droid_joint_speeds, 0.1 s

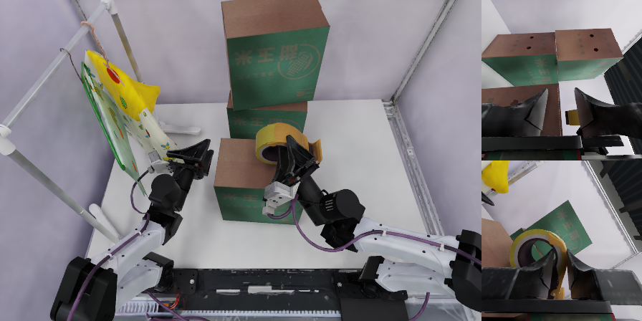R joints 60 65 34 58 19 -74, 255 -42 380, 71 57 41, -2 -57 82, 25. L joints -20 57 18 44 -7 -88, 325 170 262, 97 -23 7, -7 1 100, 54. Camera -147 24 953, 53 5 -85, 3 -100 -5

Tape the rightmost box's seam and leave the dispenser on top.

[0.00, 0.01, -0.01, -0.02, 0.01, -0.01, 1.00, 0.00, 0.00, 0.00, 0.00, 0.00, 0.00, 0.35]
